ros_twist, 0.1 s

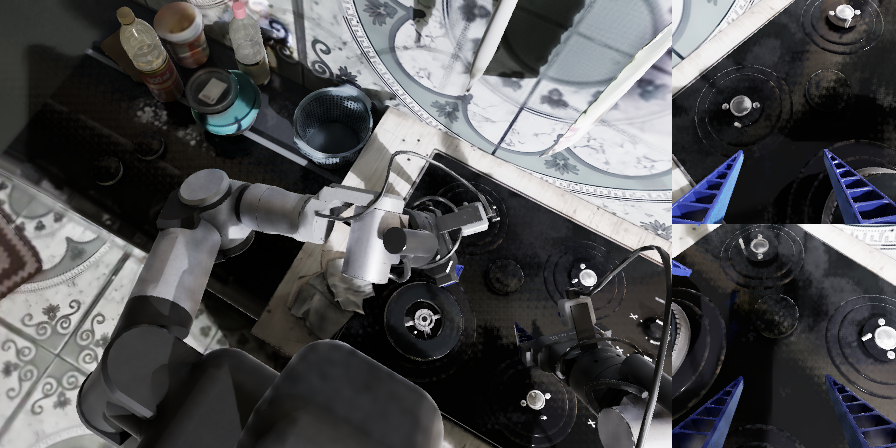R 389 -256 72, 46 45 -76, 69 -72 -1, 82. L 432 -62 85, 45 -45 -77, -71 -70 0, 81. Camera 115 3 959, 27 15 -95, 50 -87 0

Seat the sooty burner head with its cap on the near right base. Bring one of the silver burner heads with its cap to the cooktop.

right_twist: {linear: {x: 0.092, y: 0.131, z: -0.021}, angular: {x: 0.00, y: 0.00, z: 0.00}}
right_gripper: {position: 0.082}
left_twist: {linear: {x: -0.016, y: 0.268, z: 0.008}, angular: {x: 0.00, y: -0.03, z: 0.24}}
left_gripper: {position: 0.082}
